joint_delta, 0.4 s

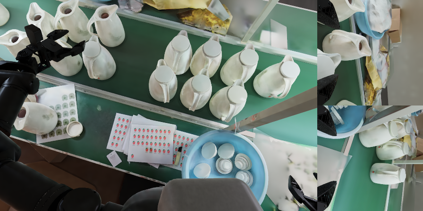R joints 32 -7 -60 -138 -2 44 78, 260 -448 235, 75 31 -59, 36 -93 -4, 92. L joints 136 101 119 -63 80 -2 -33, 586 577 265, 87 -29 -39, -31 -95 2, 92. Camera 175 95 1035, 24 7 -97, 26 -97 0

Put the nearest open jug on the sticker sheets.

L447529473516608522699500
